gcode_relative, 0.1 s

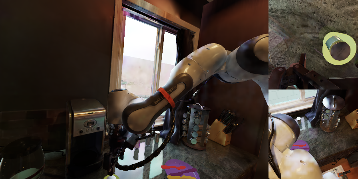R 445 398 135, -1 -5 -100, -61 79 -4, 88. Camera 41 577 528, 86 -51 -10, -50 -86 8

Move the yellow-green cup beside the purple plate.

G91 G1 X-1.6 Y2.6 Z-2.4 A0.2 B0.0 C-0.3 S88.2
